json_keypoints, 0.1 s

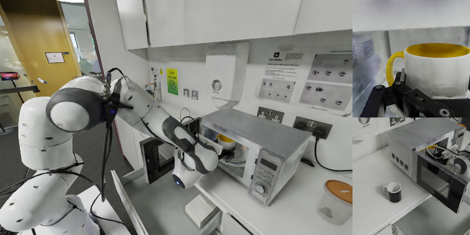R 669 -297 146, 100 -9 2, -9 -100 -4, 81. Camera 44 -541 593, 66 63 -42, 68 -73 -3
{"arm": {"points": [549.3, -286.8, 144.1, 673.3, -246.9, 148.4, 664.4, -347.8, 144.4]}}

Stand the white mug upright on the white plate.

{"arm": {"points": [581.9, -289.7, 136.1, 704.0, -269.7, 138.8, 698.8, -330.5, 138.0]}}
